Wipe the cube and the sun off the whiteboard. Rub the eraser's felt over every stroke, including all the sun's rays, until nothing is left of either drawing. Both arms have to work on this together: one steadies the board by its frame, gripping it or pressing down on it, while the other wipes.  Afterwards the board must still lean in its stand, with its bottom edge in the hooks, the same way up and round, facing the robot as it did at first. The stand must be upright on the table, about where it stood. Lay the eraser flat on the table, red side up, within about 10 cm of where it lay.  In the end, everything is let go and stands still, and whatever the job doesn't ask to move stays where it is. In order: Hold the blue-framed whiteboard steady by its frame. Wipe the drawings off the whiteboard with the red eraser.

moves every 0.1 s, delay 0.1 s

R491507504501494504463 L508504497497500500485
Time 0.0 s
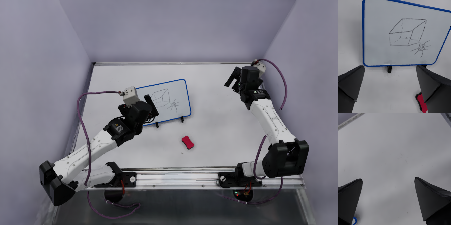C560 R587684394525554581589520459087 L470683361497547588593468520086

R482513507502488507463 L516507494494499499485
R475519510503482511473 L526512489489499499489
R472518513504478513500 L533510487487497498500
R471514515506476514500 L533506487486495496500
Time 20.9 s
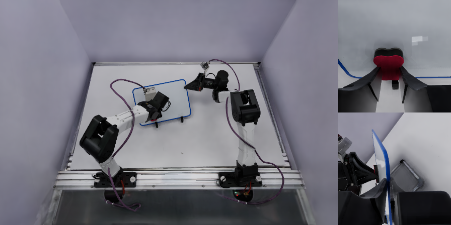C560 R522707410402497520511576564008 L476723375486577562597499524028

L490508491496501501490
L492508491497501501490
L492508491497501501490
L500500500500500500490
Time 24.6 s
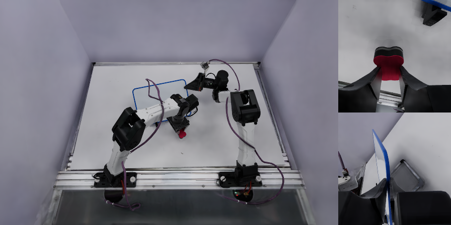C560 R522706410402498520511576564008 L515726349496599510585498553028

L518507476490496496490
L516506479493498497490
L516507481494498497490
L517509481494499498490
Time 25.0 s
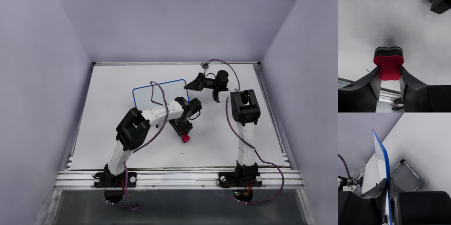C560 R522706410402498520511576564008 L519730344497600503583500556028

L513505484495499497490
L511504486496499497490
L509504487496500497490
L508506486496500498490
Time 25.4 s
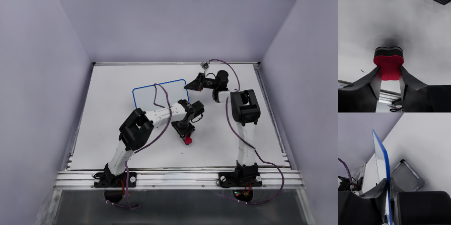C560 R522706410402498520511576564008 L522732343499600503582499557028

L506508485495500499490
L505510484495500500490
L503508485495500500490
L502505485495500499490
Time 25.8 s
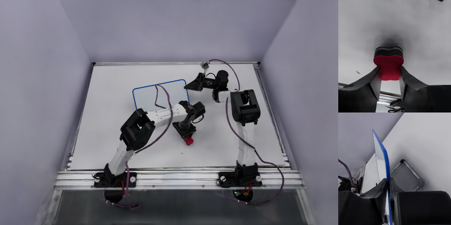C560 R522706410402498520511576564008 L524734343499600503582499557028

L501503486495500499490
L500503486495500500490
L499503485495500500490
L499503485495500500490
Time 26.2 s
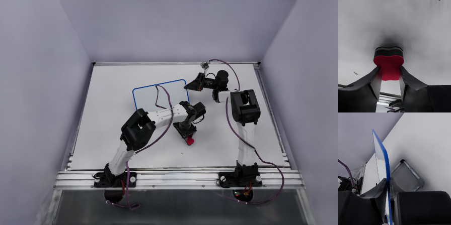C560 R522706410402498520511576564008 L524734343500600503582498557028

L498503486495501501490
L498502489496501501490
L498500494
L496501497
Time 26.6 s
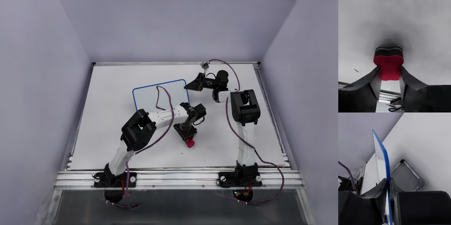C560 R522706410402498520511576564008 L525734340501600500582499557028

L496501498
L496501498
L497500500
L498500500
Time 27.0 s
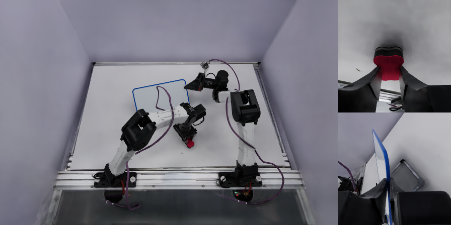C560 R522706410402498520511576564008 L524735339500600499582501557028

hold
hold
hold
R500500500500500500528 L500500501501500500531
R500501500500500500528 L500500501501500500531
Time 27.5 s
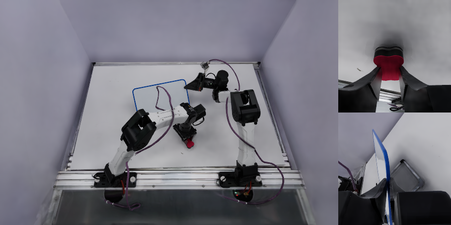C560 R522706410402498520511576564008 L524735339499600499582501557028

R500501500500500500525 L500500501500500500529
hold
L501499501
L501499501
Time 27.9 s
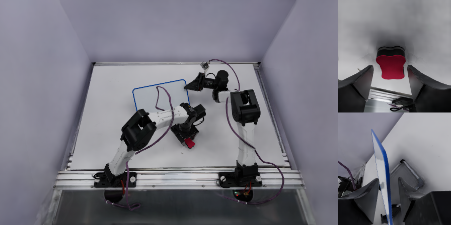C560 R522706410402498520511576564034 L524735339499600498582502557057

hold
R513500498 L501485501
R523500496 L501474501
R525500496 L501472502
R528497494 L504467503
R527492493 L503467502
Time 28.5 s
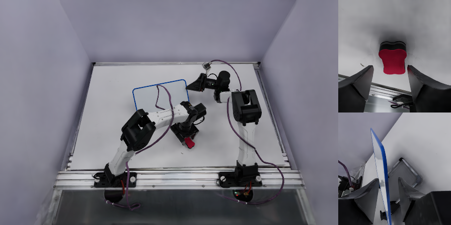C560 R526707410402498521512576564034 L523732338497600497582504557057

R523490491 L502466502502499498500
R519489490 L503467502502499497500
R515492491 L502469502502500497500
R514495492 L503470502502500496500
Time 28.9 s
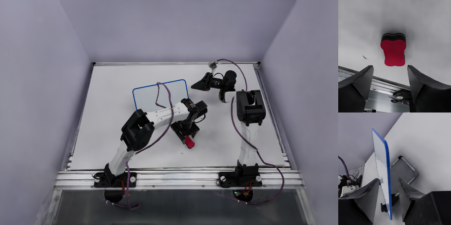C560 R533705409402497521512575565034 L523727338496600496582506556057

R513496493 L504470503503500496500
R513497493 L504470503503500496500
R513496493 L504470503503500496500
R512495493 L504472503503500495500
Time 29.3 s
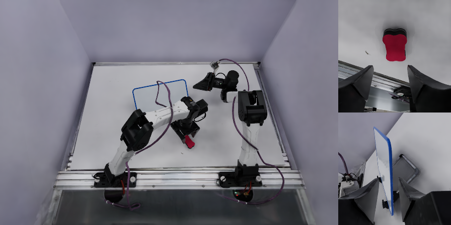C560 R535704409402497521511575565034 L523724338496600496582506556057

R510496493 L504476502503500496500
R508497494 L504478502503500496500
R506498495 L504480503503500496500
R505499495 L505481503503500495500
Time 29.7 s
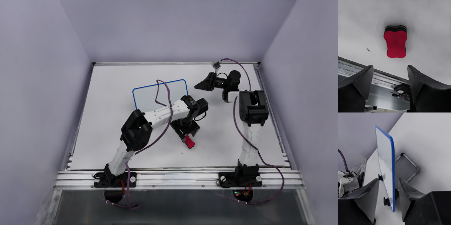C560 R537703408402497520511575565034 L523722338495600496582506556058

R505499496 L505482503503500495500
R504499496 L505482504503500495500
R502499498 L505483503503500495500
L504487503502500496500
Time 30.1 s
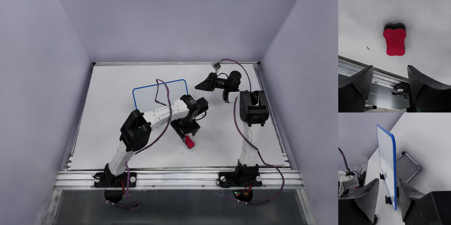C560 R537703407402497519510576564034 L524719339498600498582503557058

L502494501
hold
L500504500
L500504500
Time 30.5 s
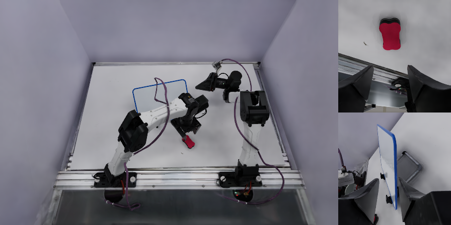C560 R537703407402497519510576564034 L524716339500600499582500557058

L500504500
L500504500
L500504500
L500504500
L499504500
L499504500
L500504500
L500504500
L500503500
L500503500
L500503500
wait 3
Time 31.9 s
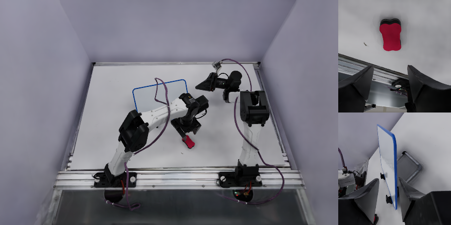C560 R537703407402497519510576564034 L524717339500600499582501557058

hold
hold
hold
hold
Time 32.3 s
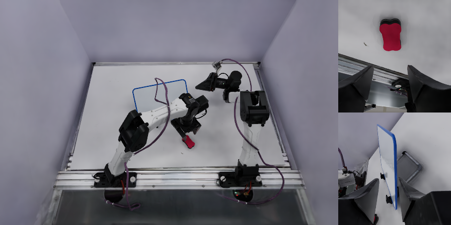C560 R537703407402497519510576564034 L524717339500600499582501557058

hold
hold
hold
hold
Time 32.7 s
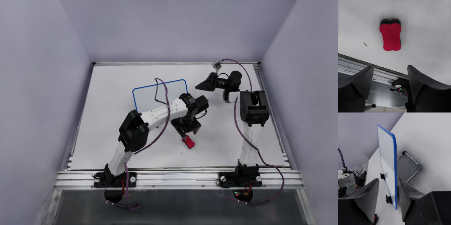C560 R537703407402497519510576564034 L524717339500600499582501557058

hold
hold
hold
hold
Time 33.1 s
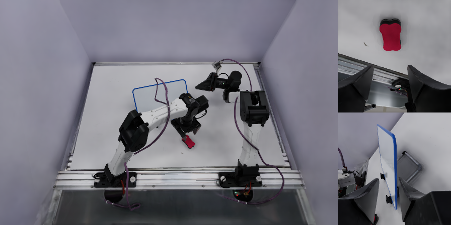C560 R537703407402497519510576564034 L524717339500600499582501557058

done
